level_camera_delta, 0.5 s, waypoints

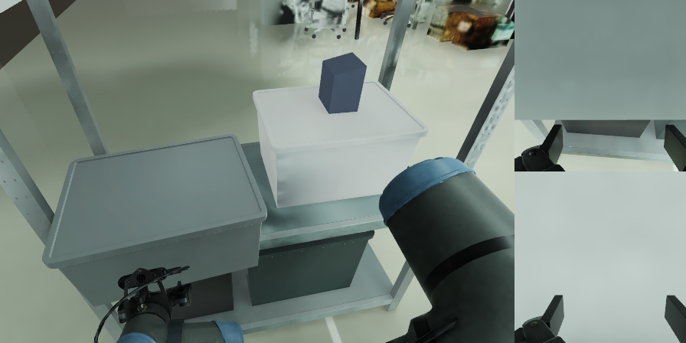R 1090 341 -800, 46 88 7, 17 -1 -99, 87. L -240 685 388, -20 64 74, 96 0 26, 87. Camera 761, -1 64 77, 100 2 0

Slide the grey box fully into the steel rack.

L490500550500500500501
